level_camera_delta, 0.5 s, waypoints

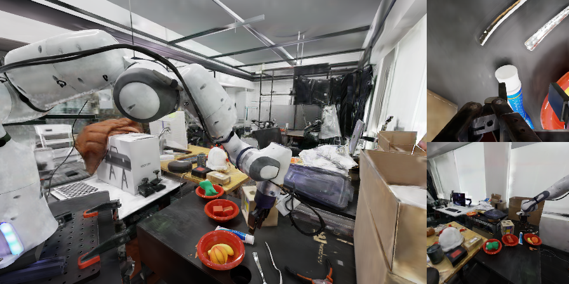R 164 469 585, -19 98 3, -69 -12 -71, 48. Camera 558, 0 20 98, 100 0 0

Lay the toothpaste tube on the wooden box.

R480505526508475505501
